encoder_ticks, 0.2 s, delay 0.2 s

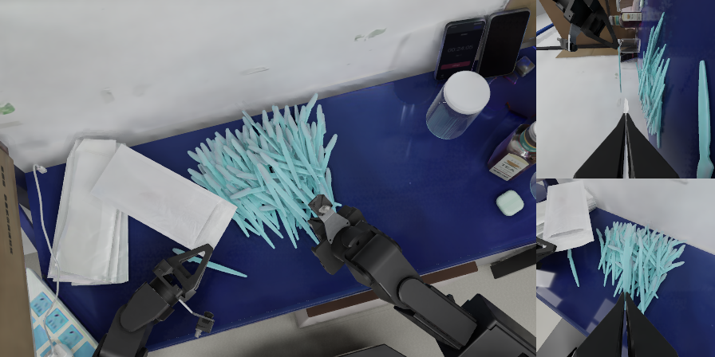R joints -18 19 34 -113 -24 -13 70, 426 -68 122, 60 36 -71, 50 -87 -2, 2. L joints 22 -42 -56 82 -45 23 25, 433 127 90, 51 -86 1, 1 -1 -100, 1. Camera 219 74 1221, 27 -7 -96, -25 -97 0
1846,2269,2440,767,1775,1902,2846,2,2301,1576,1414,2986,1541,2313,2332,1

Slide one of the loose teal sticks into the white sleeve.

1852,2309,2484,717,1720,1952,2833,0,2308,1573,1412,2968,1556,2320,2363,0
